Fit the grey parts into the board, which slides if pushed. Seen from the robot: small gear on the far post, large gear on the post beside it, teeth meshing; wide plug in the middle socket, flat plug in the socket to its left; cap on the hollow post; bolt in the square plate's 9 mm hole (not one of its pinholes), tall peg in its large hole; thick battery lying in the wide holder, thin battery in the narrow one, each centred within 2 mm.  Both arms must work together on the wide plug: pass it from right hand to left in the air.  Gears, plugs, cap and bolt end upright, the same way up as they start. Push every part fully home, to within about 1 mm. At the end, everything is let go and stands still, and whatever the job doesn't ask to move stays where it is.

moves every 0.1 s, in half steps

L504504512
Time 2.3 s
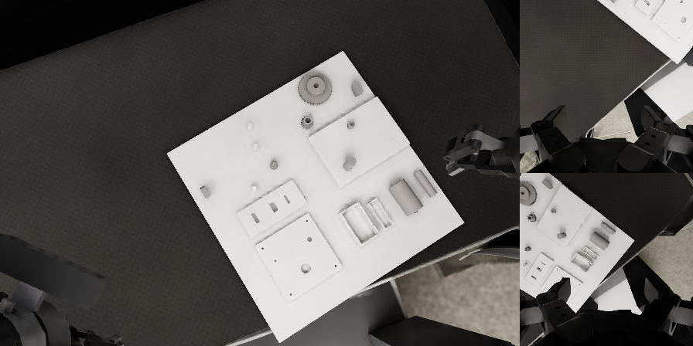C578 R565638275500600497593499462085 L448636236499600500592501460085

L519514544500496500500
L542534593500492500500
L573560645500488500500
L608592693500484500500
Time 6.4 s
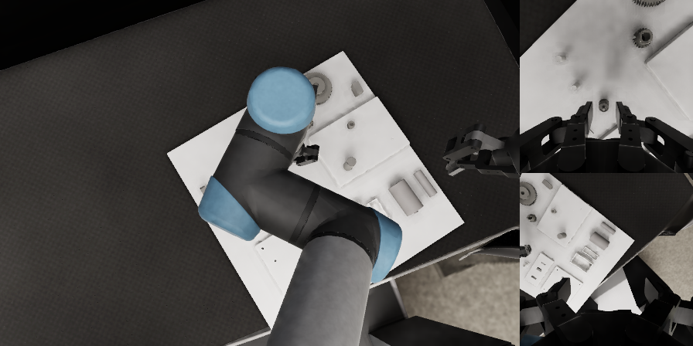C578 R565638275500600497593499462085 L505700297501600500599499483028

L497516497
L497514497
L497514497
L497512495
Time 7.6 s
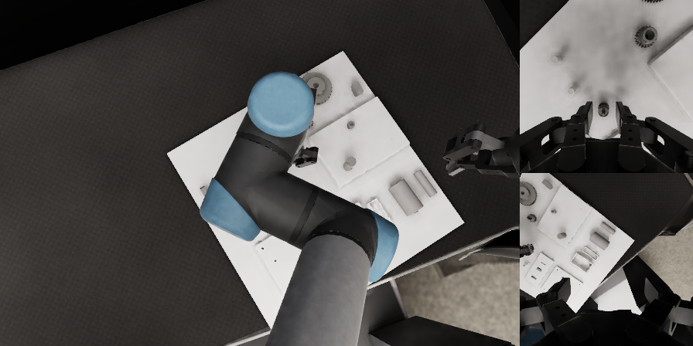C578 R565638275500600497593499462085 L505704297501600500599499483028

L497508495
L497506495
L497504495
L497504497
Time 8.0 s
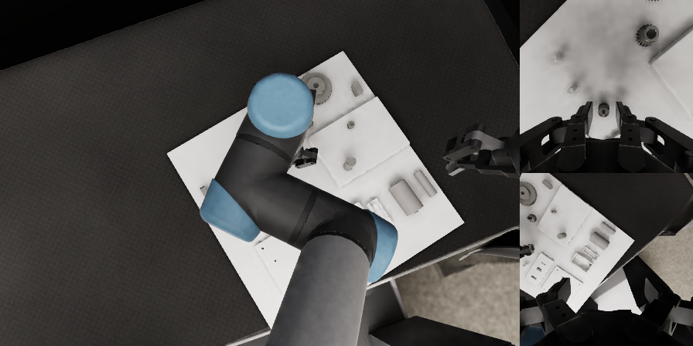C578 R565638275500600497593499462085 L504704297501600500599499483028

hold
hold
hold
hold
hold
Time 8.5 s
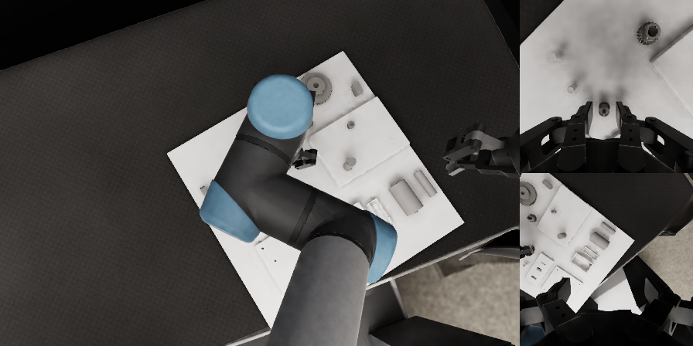C578 R565638275500600497593499462085 L504705297501600500599499483028

L500498500500500500472
L500498500500500500472
L500498500500500500472
L500498500500500500473
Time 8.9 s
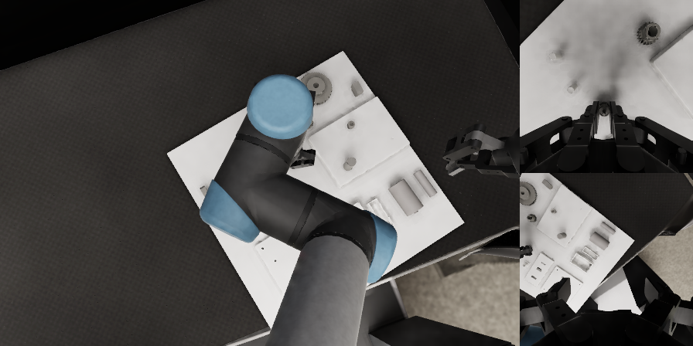C578 R565638275500600497593499462085 L504705297501600500599499483012

L500498500500500500487
L500498500500500500488
L500500500500500500488
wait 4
L500494500
L500488500
L491474489509500499490
L484458480518500498490
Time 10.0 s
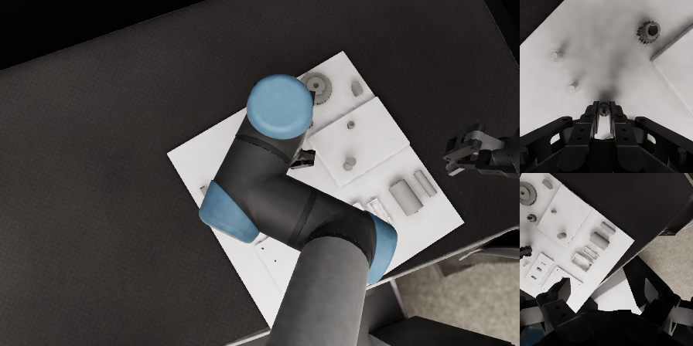C578 R565638275500600497593499462085 L504704296501600500599500483012

L474450466527500496490
L466446457534500494490
L472458463527498496490
L479470474520498496490
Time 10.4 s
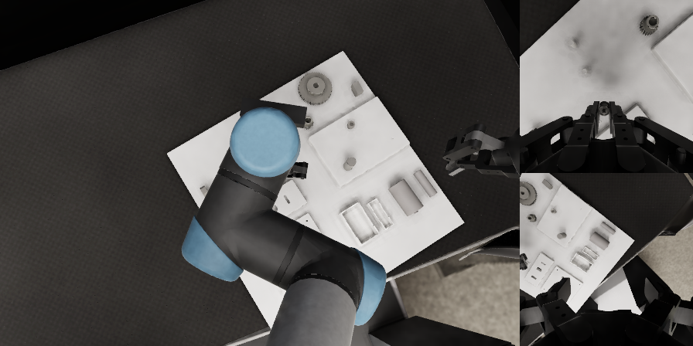C578 R565638275500600497593499462085 L500698292502599511599500483011

L489482483511500498490
L494490492507500498490
L499494497
hold
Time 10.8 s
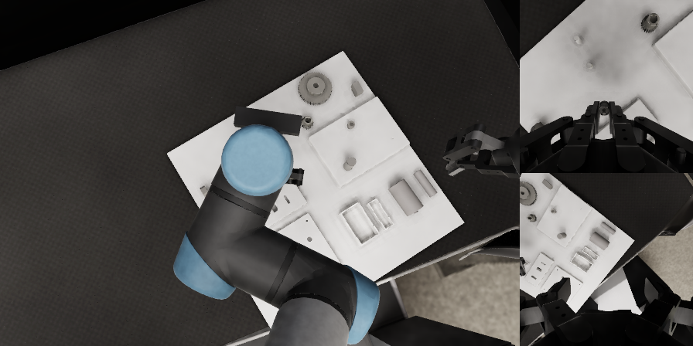C578 R565638275500600497593499462085 L499697290503599514599499484011

hold
hold
hold
hold
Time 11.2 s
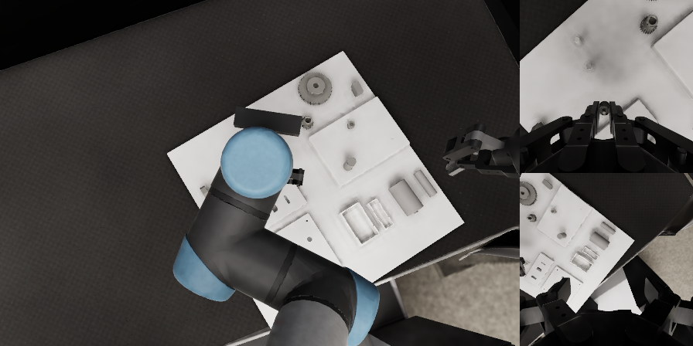C578 R565638275500600497593499462085 L499696290503599515599499484012

hold
L491504489
L476512466502500501490
L467516455504500499490
L472514459
L478510471
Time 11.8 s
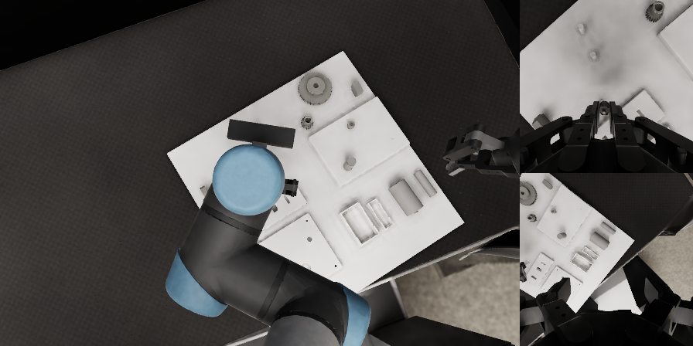C578 R565638275500600497593499462085 L497698287503599516599500483012

L487506483
L492502491
L495502496
L496500499
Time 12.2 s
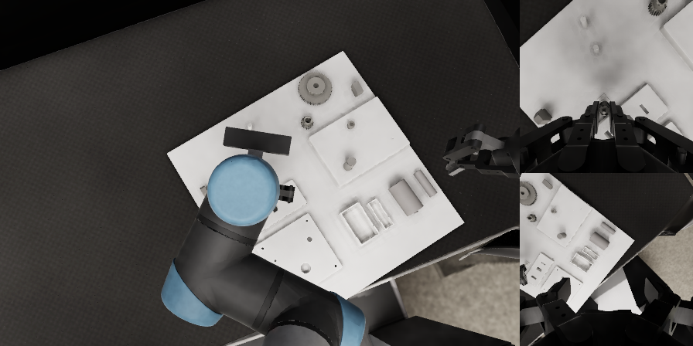C578 R565638275500600497593499462085 L496698285503598517599499483012

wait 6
L500504500
L500508500
L500510500
L500512500
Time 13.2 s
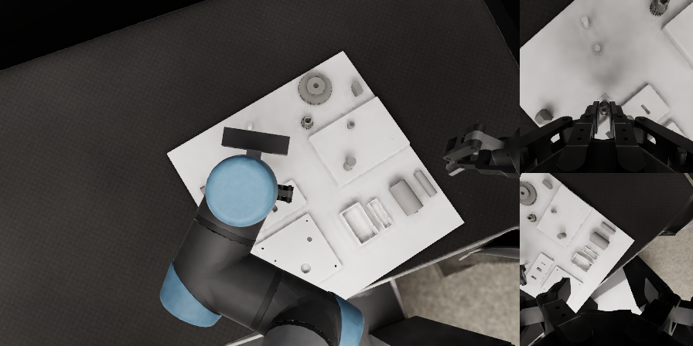C578 R565638275500600497593499462085 L495698285504598518599499484012

L501514498
L501512498
L499510497
L499510497
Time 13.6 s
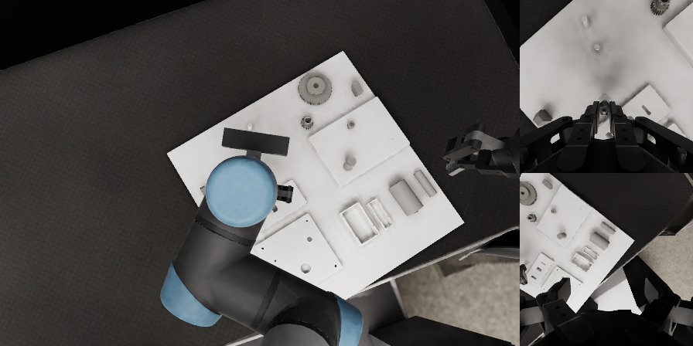C578 R565638275500600497593499462085 L495699285504598518599499484012

L501508498
L501506498
L500506500
L501504503
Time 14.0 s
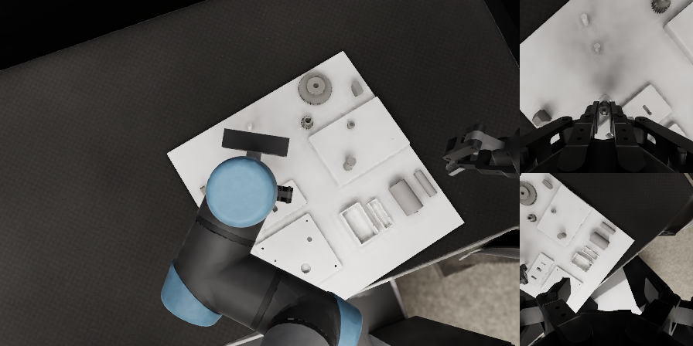C578 R565638275500600497593499462085 L495700285504598518599499484012

L501502504
L501502504
L501502504495500503490
L501502504489500502490
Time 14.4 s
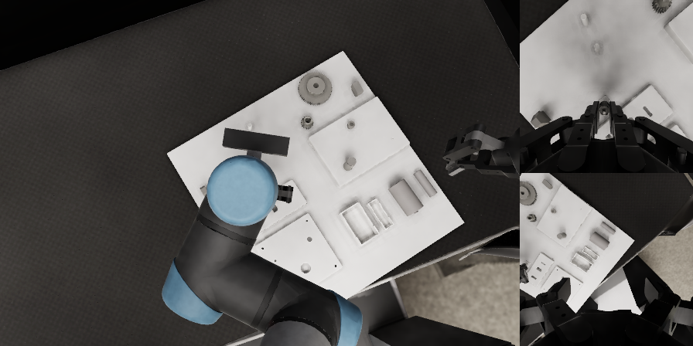C578 R565638275500600497593499462085 L495700285503598517599500484012

L501500504484500503490
L501500504480500504490
L501500503478500503490
L501500503475500504490
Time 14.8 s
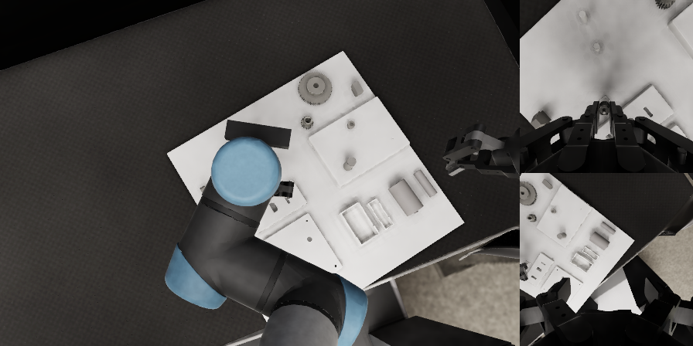C578 R565638275500600497593499462085 L495701286502600510599500484012

L499502502480500502490
L499502502487500502490
L500504500491500501490
L500504500
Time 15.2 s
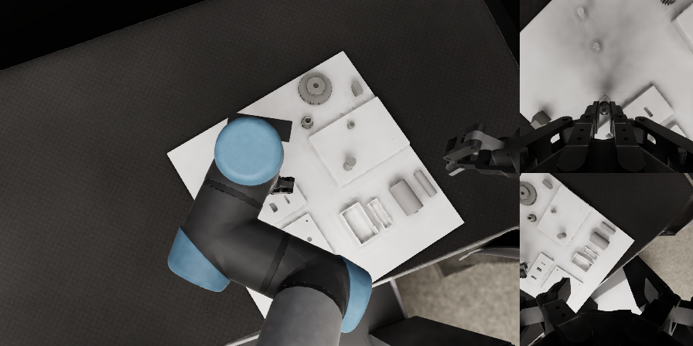C578 R565638275500600497593499462085 L495701286501600504599500484012

L500504500
L500504500
L501504498
L500500500
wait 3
